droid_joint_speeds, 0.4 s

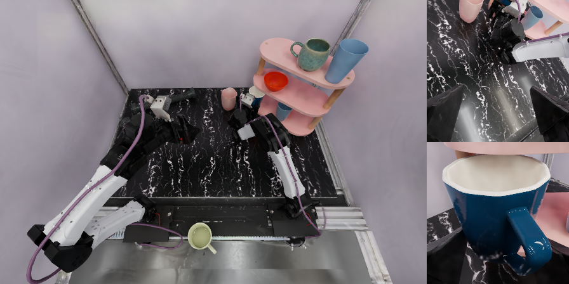R joints 28 144 81 81 66 -15, 549 -194 100, 77 -63 12, -63 -77 -3, 75. L joints -34 50 55 -22 3 -24, 246 115 311, 76 -57 -29, -44 -80 41, 87. Camera -136 21 855, 51 0 -86, -2 -100 -2

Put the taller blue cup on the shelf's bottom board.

[-0.14, 0.02, 0.03, -0.08, -0.14, 0.08, 0.40, 0.00, 0.00, 0.00, 0.00, 0.00, 0.00, 0.00]
